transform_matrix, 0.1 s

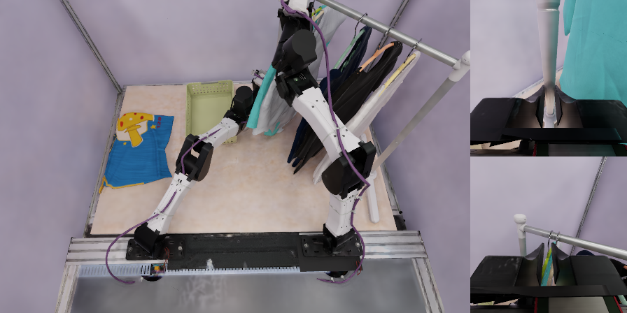R 529 -186 521, 85 -34 39, -41 -90 11, 18. L 614 -149 146, 71 -69 15, -70 -72 0, 20. Camera -145 0 937, 47 2 -88, -2 -100 -3
right matrix: -0.317 -0.411 0.855 0.529 0.254 -0.905 -0.341 -0.186 0.914 0.109 0.391 0.521; gripper: 0.018
left matrix: -0.104 -0.698 0.709 0.614 0.106 -0.716 -0.690 -0.149 0.989 0.003 0.148 0.146; gripper: 0.020

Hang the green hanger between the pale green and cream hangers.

right matrix: -0.306 -0.412 0.858 0.532 0.260 -0.903 -0.341 -0.186 0.916 0.119 0.383 0.518
left matrix: -0.105 -0.698 0.709 0.614 0.104 -0.716 -0.690 -0.149 0.989 0.001 0.148 0.146; gripper: 0.000
